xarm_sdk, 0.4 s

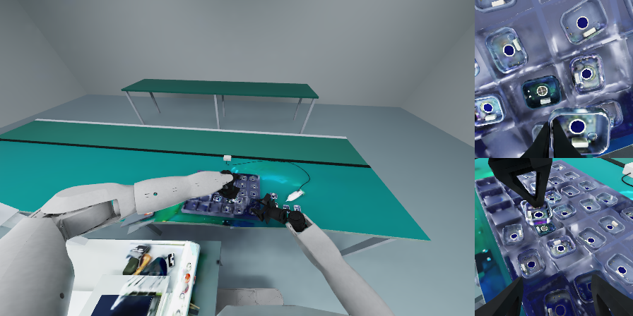R 485 -39 107, 54 74 -40, 80 -60 -2, 57. L 547 95 92, 15 -8 -98, -45 -89 1, 4. Base. Camera 158 59 777, 72 0 -70, 0 -100 0
right.set_servo_cartesian([484.9, -39.0, 106.6, -177.6, -66.4, 51.2])
right.set_gripper_position(536)
left.set_servo_cartesian([546.8, 95.3, 92.3, 179.7, -10.1, -26.4])
left.set_gripper_position(36)
base.move(0.0, 0.0, 0.0)

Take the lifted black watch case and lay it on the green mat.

right.set_servo_cartesian([494.2, -24.9, 100.9, -178.8, -65.8, 55.3])
right.set_gripper_position(551)
left.set_servo_cartesian([540.2, 76.2, 92.1, 179.7, -9.5, -28.4])
left.set_gripper_position(0)
